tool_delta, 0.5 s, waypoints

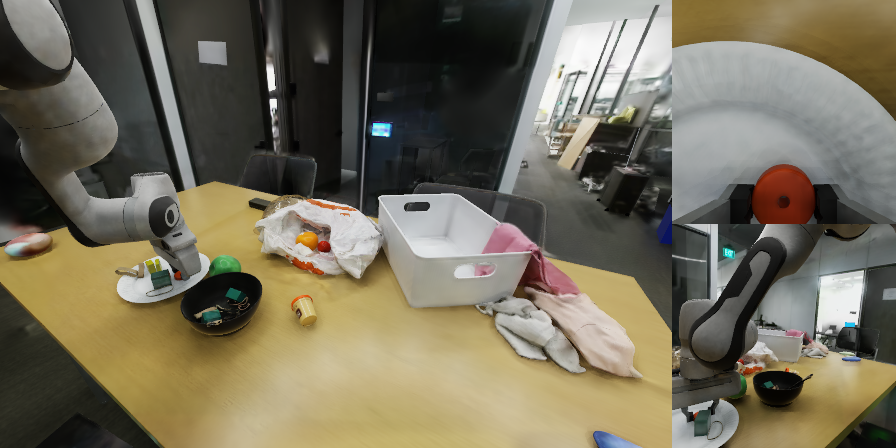R -436 459 609, 0 100 0, 80 0 -60, 35. Camera 477, 0 45 89, 100 0 0

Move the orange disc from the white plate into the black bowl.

R501542435500500500496
